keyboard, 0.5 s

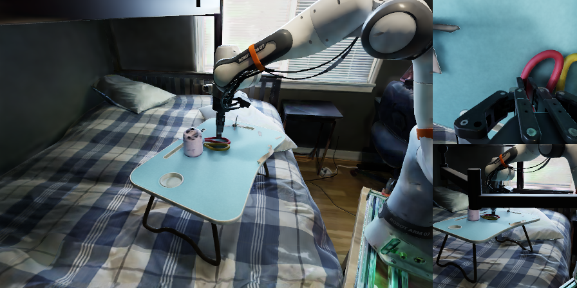R 11 451 800, -8 100 -5, 0 -5 -100, 11. Camera 734, 0 52 85, 100 0 0

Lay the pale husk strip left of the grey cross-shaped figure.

> d1 r3 z17
